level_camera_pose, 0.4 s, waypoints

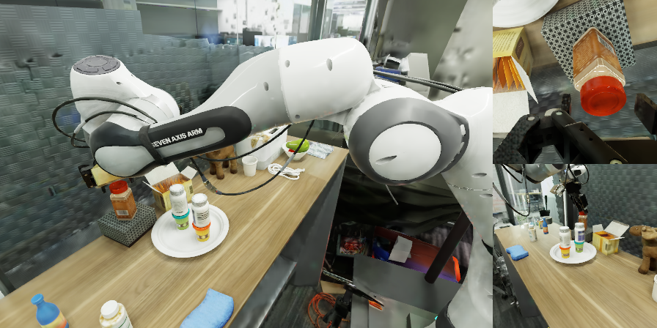R -337 363 533, -28 91 32, -75 0 -66, 62. Camera 530, 0 49 87, 100 0 0
R416591383472591532425500434062

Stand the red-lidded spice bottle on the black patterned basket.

R423575379473591532425501434083
